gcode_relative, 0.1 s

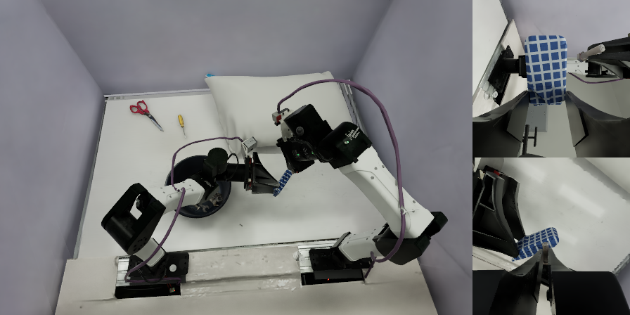R 228 -120 284, 41 26 -87, 53 -85 -1, 8. L 191 -77 215, -6 -100 -5, -3 -5 100, 51. Camera -111 41 969, 47 -1 -88, -3 -100 -1

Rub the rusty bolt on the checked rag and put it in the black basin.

T1 G91 G1 X-0.2 Y0.3 Z-0.2 A0.1 B0.2 C0.1 S0.5
T2 G91 G1 X-0.8 Y-1.7 Z1.6 A-0.1 B-0.1 C-0.1 S11.6
